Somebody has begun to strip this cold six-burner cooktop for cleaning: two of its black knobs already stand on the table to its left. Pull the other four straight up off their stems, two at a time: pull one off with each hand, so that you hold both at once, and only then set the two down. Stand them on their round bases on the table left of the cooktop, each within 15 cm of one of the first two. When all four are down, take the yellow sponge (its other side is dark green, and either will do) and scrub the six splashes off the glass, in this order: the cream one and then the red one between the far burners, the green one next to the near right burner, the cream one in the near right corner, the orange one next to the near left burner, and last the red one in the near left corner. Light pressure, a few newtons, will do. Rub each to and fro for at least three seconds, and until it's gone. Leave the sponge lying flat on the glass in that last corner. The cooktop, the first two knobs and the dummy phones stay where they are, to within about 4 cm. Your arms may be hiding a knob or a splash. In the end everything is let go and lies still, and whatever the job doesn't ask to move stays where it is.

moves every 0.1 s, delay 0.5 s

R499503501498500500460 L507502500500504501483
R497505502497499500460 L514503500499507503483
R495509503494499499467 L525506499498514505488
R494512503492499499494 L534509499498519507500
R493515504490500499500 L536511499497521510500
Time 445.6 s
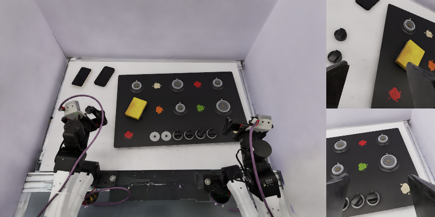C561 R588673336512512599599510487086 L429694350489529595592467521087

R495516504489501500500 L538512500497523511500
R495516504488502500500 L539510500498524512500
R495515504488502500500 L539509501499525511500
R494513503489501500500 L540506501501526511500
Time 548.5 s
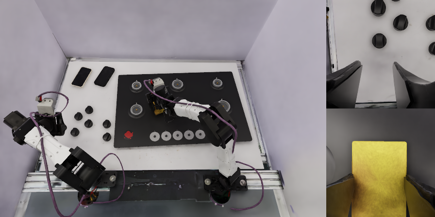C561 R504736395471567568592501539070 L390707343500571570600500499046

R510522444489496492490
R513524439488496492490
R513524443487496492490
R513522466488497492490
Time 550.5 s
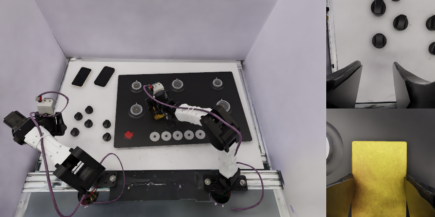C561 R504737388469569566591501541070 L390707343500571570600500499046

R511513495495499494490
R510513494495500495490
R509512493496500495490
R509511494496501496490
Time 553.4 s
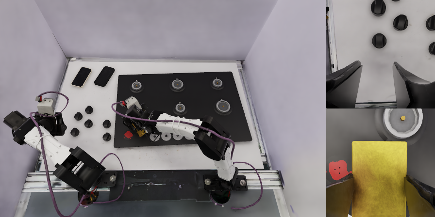C561 R480729360468577555581493558070 L390707343500571570600500499046

R483518495503502509490
R486520493502502507490
R489515507502502506490
R492512520502502504490
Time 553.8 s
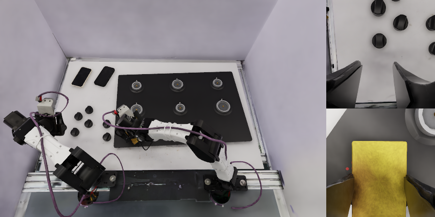C561 R472734352466578554579492561069 L390707343500571570600500499046

R494509533502503503490
R496509531501502502490
R500511508
R503513480499499498490
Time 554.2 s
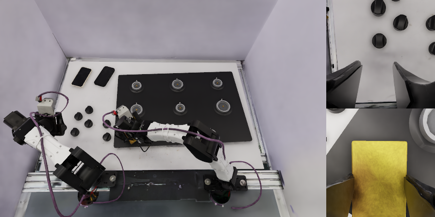C561 R469736354463573557580494559069 L390707343500571570600500499046

R504515458498497497490
R505514458498497496490
R505515445496496496490
R504517436493495496490
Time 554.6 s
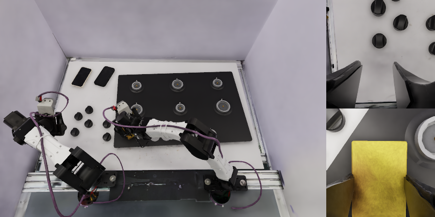C561 R466736360461571558582498558069 L390707343500571570600500499046

R505519428492494496490
R506519435491494496490
R506517464493496496490
R507515493494498496490
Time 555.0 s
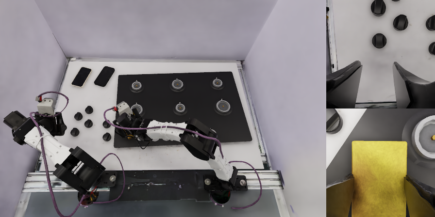C561 R466736359461568562583496556069 L390707343500571570600500499046

R508513515495499496490
R506512516496499497490
R505510528498500497490
R506510536500502497490
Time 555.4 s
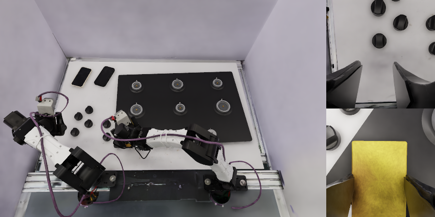C561 R465736348460569561581497558069 L390707343500571570600500499046

R505508543502503497490
R507508535502502497490
R508511505500500496490
R507513475498498495490
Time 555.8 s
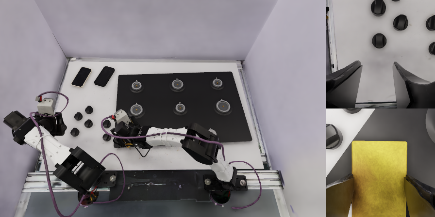C561 R465737350459571557580499559069 L390707343500571570600500499046

R505514455497496495490
R506514456497497495490
R506514443495495495490
R506517436493495495490
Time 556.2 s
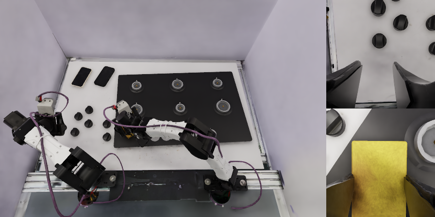C561 R465736362460570559582499557069 L390707343500571570600500499046

R507518429492494496490
R506519436492494496490
R506517464493496496490
R507515494494498496490
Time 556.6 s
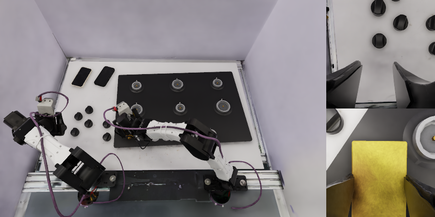C561 R466736360461569562583497556069 L390707343500571570600500499046

R507513515495500497490
R505511516496500497490
R504510528498501497490
R507509536500502497490
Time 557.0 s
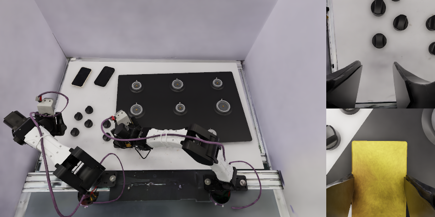C561 R465736348460569560581496558069 L390707343500571570600500499046

R506508543502502497490
R507508535502502497490
R507510505500500496490
R506513475498497495490
